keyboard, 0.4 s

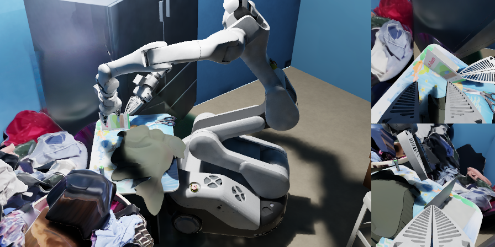R -302 1185 1812, -56 57 -60, -74 -1 68, 0. L -365 1146 1714, -10 88 46, 76 -23 61, 68. Base. Camera 1263, 0 56 83, 100 0 0

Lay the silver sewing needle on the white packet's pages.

R> d1 r3 s13 L> d3 f8 s28 k7 e14 j2 x14
